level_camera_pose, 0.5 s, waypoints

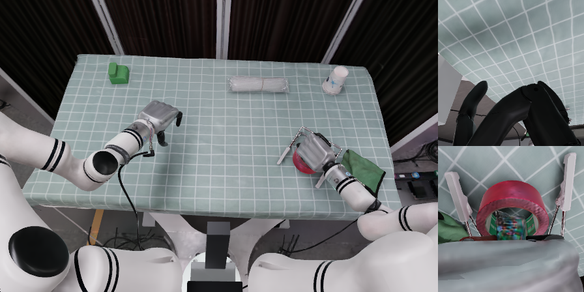R 329 804 380, 31 89 34, -74 0 68, 39, tips -16 94 122, -26 127 146, -26 81 88, -40 81 72, -64 78 78. L -131 723 396, 39 91 -18, 42 0 91, 65, tips 30 87 126, 47 141 140, 40 80 82, 53 81 64, 67 81 50. Camera 865, 2 90 44, 100 -2 0
R582701345531589534426500568039t500500500i500500500m500500500r500500500l500500500 L467681349539591482542500591065t500500500i500500500m500500500r500500500l500500500

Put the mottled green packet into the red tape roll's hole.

R582705345531589534426500568000 L467681349539591483542500591071
